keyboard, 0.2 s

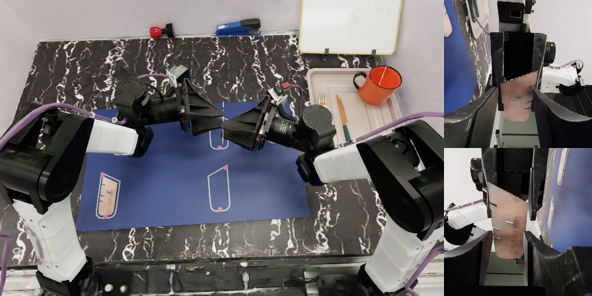R 8 558 327, -93 -1 37, 0 100 3, 38. L -15 557 358, 99 1 16, 0 -100 3, 39. Camera 702, -1 90 44, 100 1 0

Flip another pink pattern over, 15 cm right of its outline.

R> x5 L> x5
